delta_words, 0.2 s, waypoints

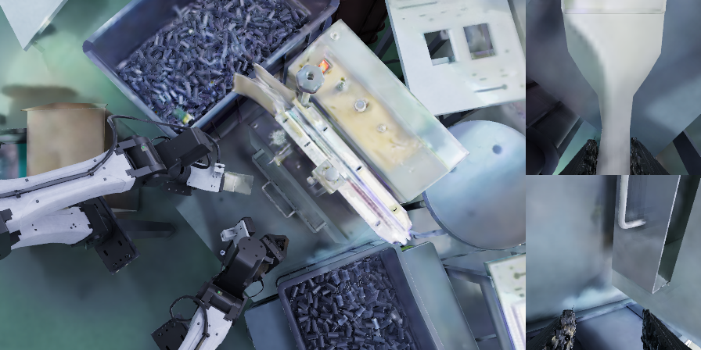R 39 854 -33, 56 74 38, 54 -67 50, 43. L -163 833 133, 19 98 5, -18 9 -98, 23. Camera 953, 0 99 16, 100 0 0

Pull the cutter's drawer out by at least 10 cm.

R left 6 up 4 away 29 tipaway 9 cw 2 tipright 7 open 1 L right 4 up 16 tipnear 1 cw 2 tipright 2 close 23
